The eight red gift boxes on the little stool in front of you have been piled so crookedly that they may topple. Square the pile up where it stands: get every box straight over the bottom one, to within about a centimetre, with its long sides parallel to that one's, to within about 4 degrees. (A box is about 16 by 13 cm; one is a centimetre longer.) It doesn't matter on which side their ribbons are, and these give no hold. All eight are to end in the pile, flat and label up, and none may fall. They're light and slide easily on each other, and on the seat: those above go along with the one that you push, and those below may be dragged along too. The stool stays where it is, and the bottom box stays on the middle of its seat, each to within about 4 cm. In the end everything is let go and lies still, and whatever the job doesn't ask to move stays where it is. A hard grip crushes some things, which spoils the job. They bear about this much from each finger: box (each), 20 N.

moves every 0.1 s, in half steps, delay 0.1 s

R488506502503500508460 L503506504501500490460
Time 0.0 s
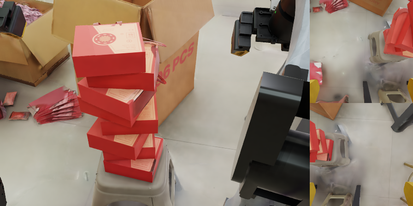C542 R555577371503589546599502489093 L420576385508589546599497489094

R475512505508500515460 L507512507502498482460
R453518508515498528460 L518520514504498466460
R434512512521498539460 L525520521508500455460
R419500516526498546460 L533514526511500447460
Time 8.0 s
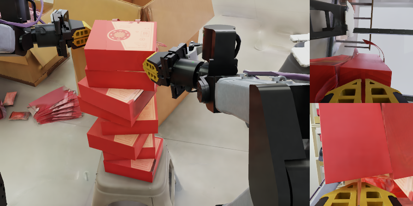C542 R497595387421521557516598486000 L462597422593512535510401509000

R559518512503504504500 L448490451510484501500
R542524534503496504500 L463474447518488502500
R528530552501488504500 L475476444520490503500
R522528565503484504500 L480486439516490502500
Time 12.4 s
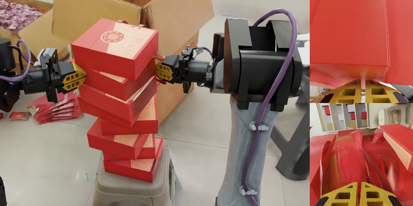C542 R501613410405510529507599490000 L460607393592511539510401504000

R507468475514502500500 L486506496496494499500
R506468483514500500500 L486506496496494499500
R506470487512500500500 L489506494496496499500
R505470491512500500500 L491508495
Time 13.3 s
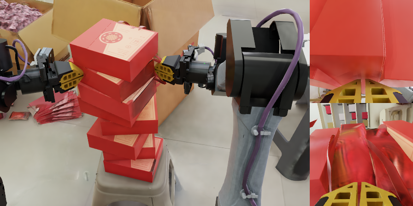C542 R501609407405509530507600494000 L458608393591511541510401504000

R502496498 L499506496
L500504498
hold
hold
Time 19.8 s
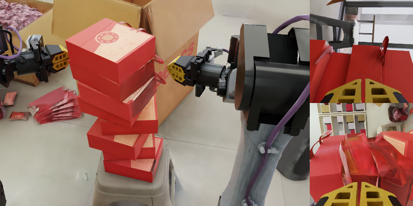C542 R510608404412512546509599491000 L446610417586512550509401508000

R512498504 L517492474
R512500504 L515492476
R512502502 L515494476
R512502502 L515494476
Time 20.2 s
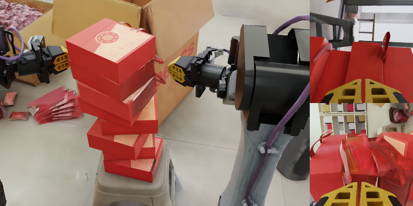C542 R510608404412511546509599493000 L447610416586512549509401508000

R510504501 L515494480
R504504501 L515498476
L516502470
R500504500 L511504475
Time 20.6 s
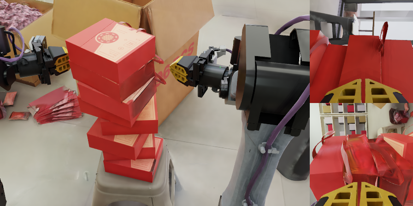C542 R511608404412511547509599494000 L450609413587512548509401507000

R500504502 L510498481502502500500
R500504502 L508496485
R500504502 L508500483502502500500
R500504502 L508500485
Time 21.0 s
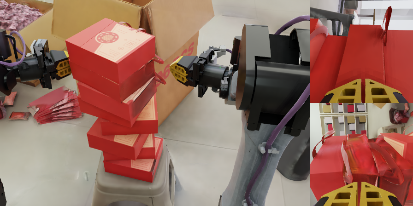C542 R511608404412511547509599494000 L451609409588512546509401507000

R500504502 L508500485
R500504502 L508500487500502500500
R500504502 L508500487
R500504502 L506500489
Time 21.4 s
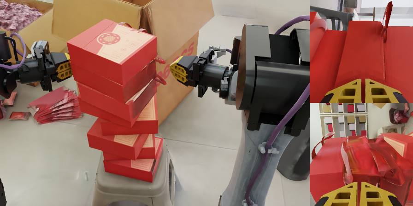C542 R511608404412511547509599494000 L452609407588511546510401506000

L505502491
L505504495
L502504498
L502504500
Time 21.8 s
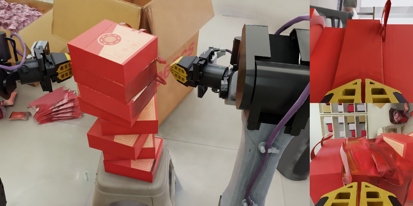C542 R511608404412511547509599494000 L453609406588511545510401506000

L502504500
L502504500
L502504500
L500504500
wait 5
R497510490 L474508497498492500500
R494520481 L448514493498482500500
R490530468 L448522467500480500500
R487538460 L454522448504480501500
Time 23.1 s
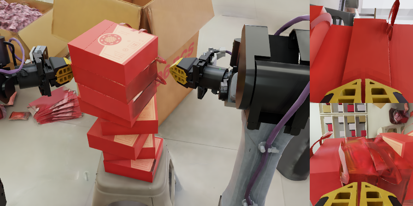C542 R511609403412511547509599494000 L450612403587512548509401510000

R487534460500498500500 L470516436508484501500
R483528461 L494514437510494503500
R479526463502496498500 L512514441510500503500
R475530460500494498500 L526516441510506503500
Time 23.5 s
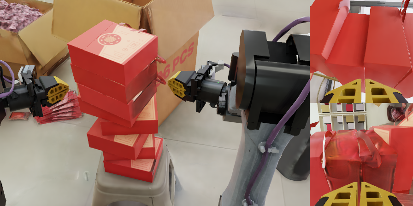C542 R510615397412511546509599492000 L448617392584513553508401512000

R471530474501492496500 L545518449507516505500
R468532484502490496500 L561518462509526505500
R465534491501490496500 L566516474509528505500
R471528504500492498500 L554516503507524505500
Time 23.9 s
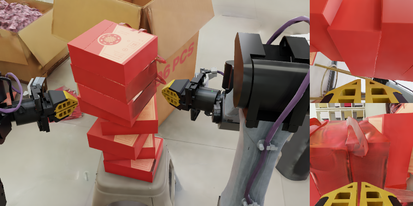C542 R505621394410513542510599492000 L458621382590513542511401509000

R477514519502494498500 L545516530504520502500
R487500523504496499500 L523506539506510503500
R492492517506498499500 L507492537510504501500
R495492507 L499490522510498501500
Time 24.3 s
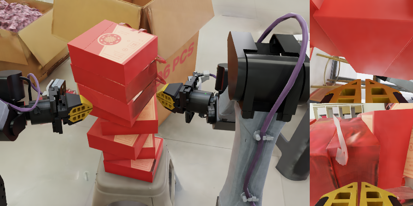C542 R503623396409513539511599492000 L463624383593515533512401510000

R496498501 L498492518508498501500
R496498501 L498494518508498501500
R494498501 L498496518
R488498515 L496496530
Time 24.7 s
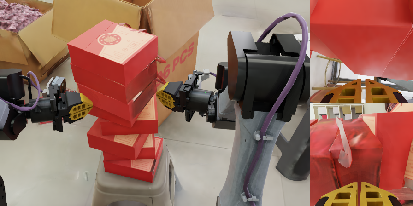C542 R503623396409513539511599492000 L464624384593514534512401508000

R483498526502496500500 L497496542
R483498538 L497498538
R487498541500498500500 L496502528
R489500537498498500500 L496504516
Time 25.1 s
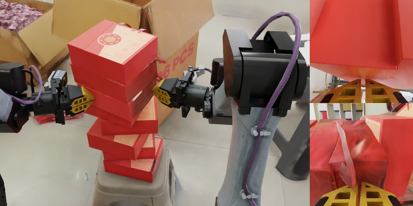C542 R500622400408512537511599495000 L463623389593513534512401505000

R492502533 L494504513
R493506519492500501500 L494504511
R492510515490500501500 L495504509
R492512515488500500500 L497504510
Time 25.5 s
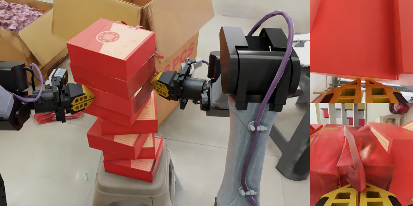C542 R499621405407511536512599499000 L463623391593513534512401504000

R492512515488500500500 L497504510
R492512513486500500500 L497506508
R492514513486500500500 L495506507
R494514511486500500500 L495506505
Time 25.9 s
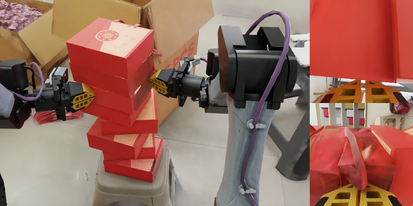C542 R498621407407511535512599500000 L463622392593513534513401504000

R495514509488500500500 L497506506
R495514509488500500500 L497508506494498499500
R495514507488500500500 L497508506494498499500
R496514503488500500500 L496508503494498499500
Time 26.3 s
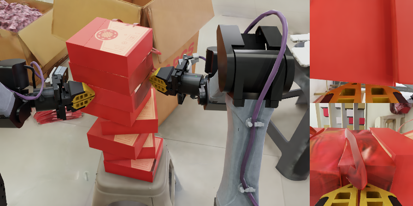C542 R498621409407511535512599500000 L463623392593513534513401504000

R496514499486500500500 L495504505
R496514498486502500500 L495504505
R498514498486502500500 L496504503
R498514498488502500500 L498502504
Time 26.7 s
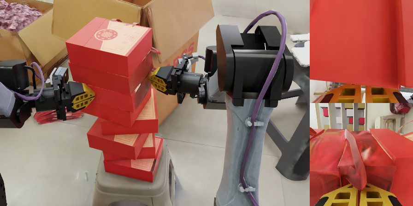C542 R497621410407511534512599499000 L463623393593513534513401504000

R498512498488500500500 L498502504
R498510498492500501500 L498502504
R498506500494500501500 L498502502
hold
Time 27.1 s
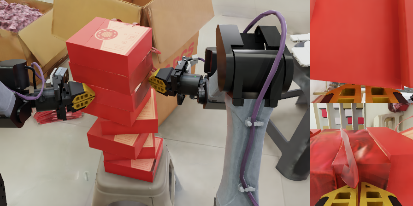C542 R497622409407512534512599496000 L463623393593513534512401505000

hold
hold
hold
hold
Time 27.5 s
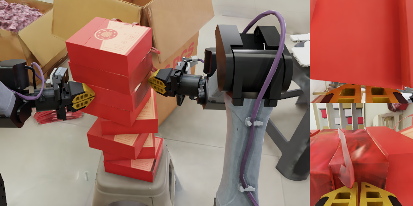C542 R497623409407513534511599494000 L463623393593513534512401505000

hold
R515506480500508498500 L475506487498492500500
R530514457499516496500 L453510474498482500500
R521522430497516492500 L434520483498476502500
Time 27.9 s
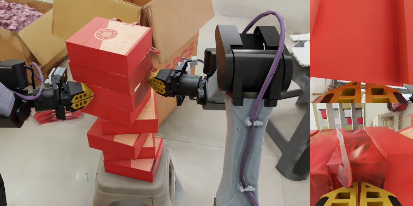C542 R497626407407515535512599489000 L460625393591514539512401509000

R510508423505514491500 L434518498504476502500
R499490427516510488500 L435512518510478503500
R502482452520508488500 L456510510510486503500
R486488452520502488500 L467520524508492503500
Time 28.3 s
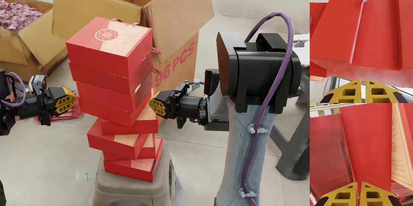C542 R497632394410522538515597480000 L448628395584516552510401513000

R474492448520498486500 L473520541509496505500
R465502431516496486500 L466524560509496505500
R474494450518496488500 L474510549513498506500
R473496458518494486500 L490514543512504504500
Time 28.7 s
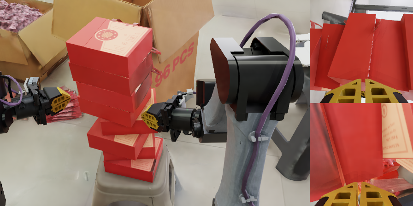C542 R491635384410527535521595478000 L442633403582516555510402514000

R467500459520492486500 L509522541510510503500
R455512444514488484500 L516530550510512503500
R468510453512490487500 L518518535510512503500
R489502494513500492500 L537506497510516503500
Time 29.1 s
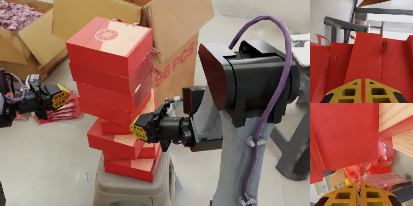C542 R485638378410532530527594481000 L441638410582517555510402515000

R504500529515506494500 L552498468510518503500
R508496529515506496500 L547498468510516503500
R507494525514504498500 L534498470508512503500
R508490513514502500500 L519494480508508503500
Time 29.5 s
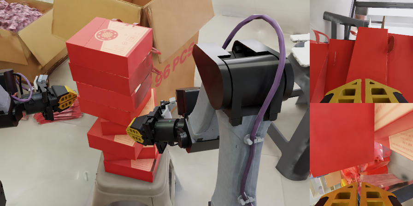C542 R484640379411534531530594482000 L446639410585517551512402513000

R507488511514502500500 L514492484508506501500
R507486511514500500500 L514492484508506501500
R507486511514500500500 L514492484508506501500
R503486523514502502500 L523494477506510501500
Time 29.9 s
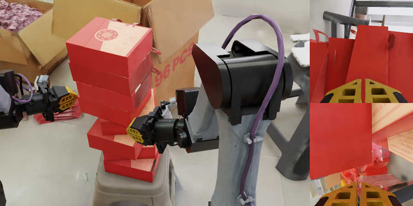C542 R484641379412535531530594482000 L446639409585517550512401512000

R500486532512502504500 L532492474506512501500
R512490536510506503500 L534490470506512501500
R524494531506510503500 L534488470506512501500
R533496524501512504500 L532484474506512501500
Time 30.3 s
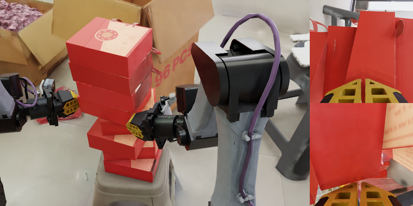C542 R484639383412532534530595487000 L451640405587517546513402512000

R533496522501512504500 L531482476506512501500
R532498520499512504500 L531484476506512501500
R530498518499512504500 L532488474504512501500
R528498516498510504500 L530490474504512501500
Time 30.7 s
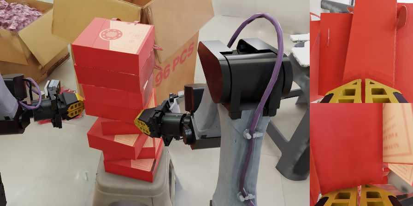C542 R489639386414531540528595487000 L455639401589517543514402510000

R528498514498510504500 L529490476504512501500
R526500514498510504500 L527488477504512501500
R525500511498510504500 L525488479504510501500
R523498511498508504500 L523490479502510500500
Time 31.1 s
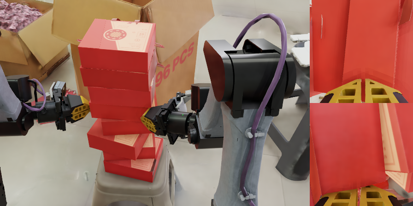C542 R493639389416531544528595486000 L459639398591517538515402509000

R521498511498508504500 L521490480502510498500
R515498508498506504500 L516492484502508498500
R515498508498506504500 L516492484500508498500
R515498508498506504500 L518492482500508498500
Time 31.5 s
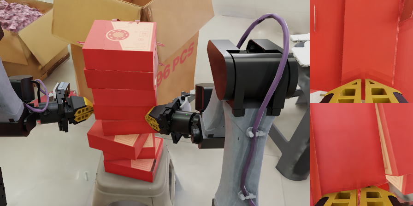C542 R496639390417530547527595486000 L461639396592517536516402508000

R517498508498508504500 L518490482500508500500
R517498508498506504500 L518490482500508500500
R513498506498506504500 L514490488502506498500
R507500505498504504500 L509494491
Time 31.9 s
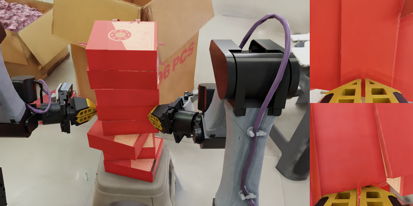C542 R498639391418530549526595485000 L463639395593517534516402507000

R504498502 L505494493
R504498502 L505494495
R504498502 L505496495
R504498502 L505496495
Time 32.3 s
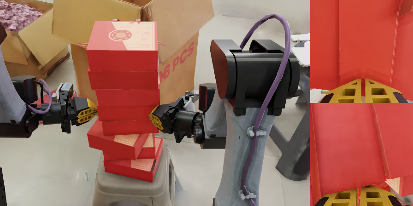C542 R498639391418530549526595485000 L463638395593517533516401507000

R504498501 L503496494
L503496494
L502496496
L502496498
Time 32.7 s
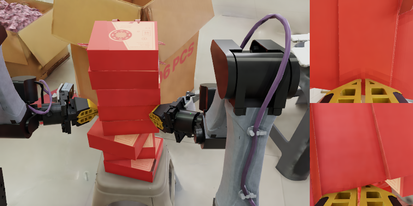C542 R499639392419530550525596484000 L464638394593517533516401507000

L500496498
L500496498
L500496498
L500496498
hold
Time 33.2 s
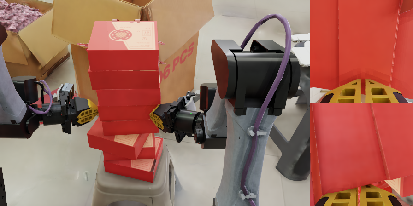C542 R499639392419529550524596484000 L464638394593517532515401507000

hold
hold
hold
hold
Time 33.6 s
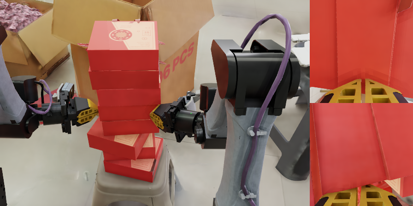C542 R499639392419529550524596484000 L464638394593517532515401507000

hold
R512506483500498502500 L496500501
R526512469501498504500 L494500503
R545528482503498506500 L489502505500496502500
R554542503505494509500 L487502506
R541534511507492507500 L487504506
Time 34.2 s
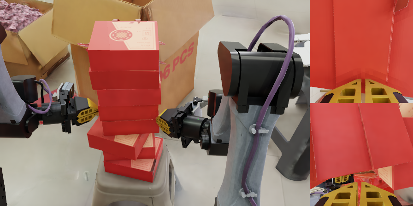C542 R504642389419528552521596481000 L464637394593516532515401506000

R523524537513486508500 L487506508498494502500
R509514552519480509500 L485508510496494501500
R507520557517478508500 L485510510496494501500
R493520539511478506500 L489510511496494501500
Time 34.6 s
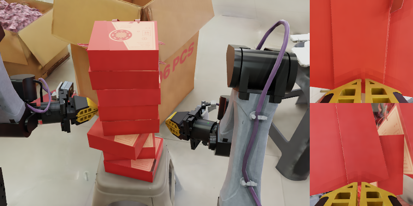C542 R510648396416523549517597484000 L463637394593516532515401506000

R485516526509480505500 L493510509
R480512512504484502500 L495510509
R486512502500488502500 L495510509
R486506496500492500500 L495508509
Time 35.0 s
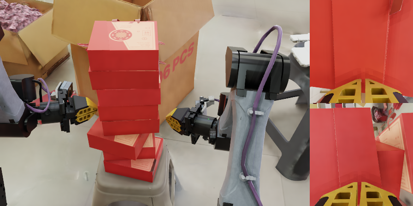C542 R510651401413518545515598490000 L463637394593516533515401506000

R488506496500492500500 L495510509
R488506496498494500500 L495510509
R488506496498494500500 L495508509
R490508497496496501500 L495508509
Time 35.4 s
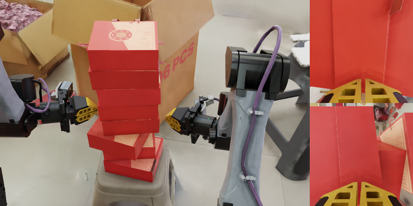C542 R510650401412517544516598492000 L463637394593516533515401506000

R483508494494494501500 L495508509
R479508491494492501500 L495508509
R477504493496492499500 L495508507
R485502494 L495508505
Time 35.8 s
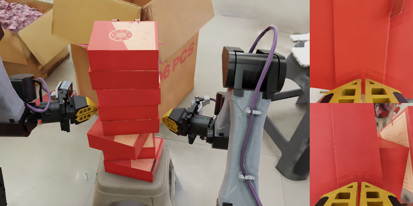C542 R507651400410518541516598492000 L463637395593516533515401506000

R486502496 L498506502
R486500496498496500500 L500506500
R484500496 L500504498
R484500496498496500500
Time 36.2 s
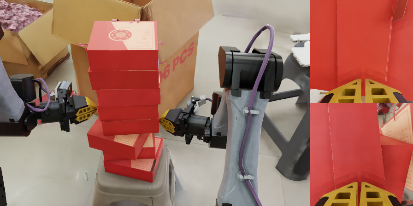C542 R505651400409518538516598492000 L462638395592517534515401508000

R480500495
R484500496
R488500496
R490500497
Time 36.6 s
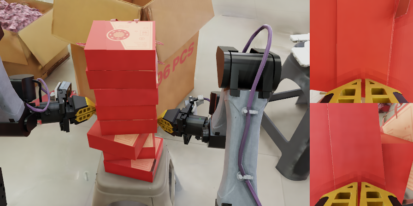C542 R503651399409518537516598492000 L462638395592517534515401508000

R490500497
R490500497
R490500497
R492500497
R492500497
R494500499
hold
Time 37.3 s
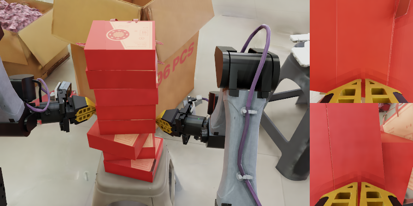C542 R502651399409518536517598492000 L462638395592517535515401508000

hold
R504500501
R504500501
R504500501
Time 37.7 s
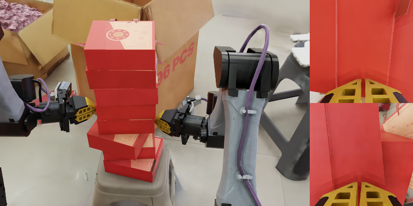C542 R502651399409518536516598492000 L462638395592517535515401508000

R504500501
R504500501
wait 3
R520500521502504500500 L488516500500498500500
R535500541502508502500 L475532503500494502500
R533500571502508502500 L465548506502490502500
R529504590501506504500 L459548509505490505500
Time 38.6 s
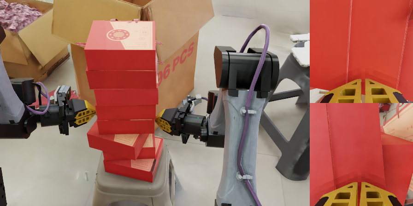C542 R503651403409517538516598493000 L460643395591519536515402513000

R520508595497504506500 L458544511509490505500
R512512564493502505500 L470524510514494504500
R506514561491500505500 L472524515516494504500
R499514568491500505500 L472528517516494504500
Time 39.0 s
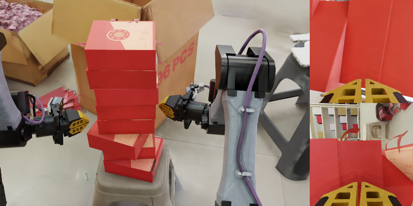C542 R505651415409515540515599496000 L455651395589521540516403517000

R497514586495498507500 L465538520516492504500
R496512562493498505500 L471524518516494504500
R484514558491496505500 L476526517516496504500
R476514561490494503500 L478530517517498506500
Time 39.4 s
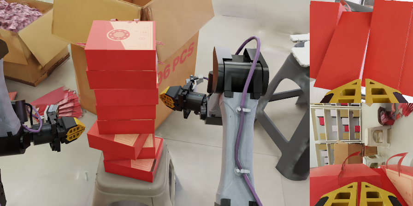C542 R505651427409513540513599497000 L451658396587522544516403518000

R469514581492492501500 L476546517513498506500
R477516555492494501500 L480532512512498504500
R478520513490494501500 L499520506514504504500
R477524477488494500500 L516512502514510504500
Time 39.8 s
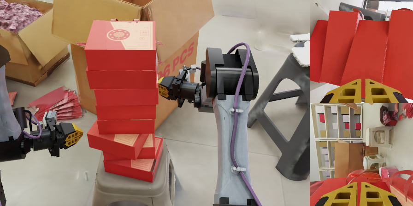C542 R501650437408512537512599499000 L448666397585524546517403518000

R483524476490496501500 L516506504514510504500
R488518482492496501500 L512502504512508502500
R497506496 L508496501510506501500
L506496501510504501500
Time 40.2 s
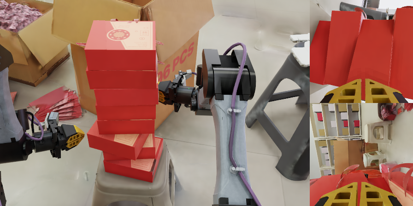C542 R498653434407514534512599494000 L449668397586524546518403516000

L506494503510504501500
L506494503508504501500
R500500488 L516494498506508501500
R497500473 L525496493506512501500
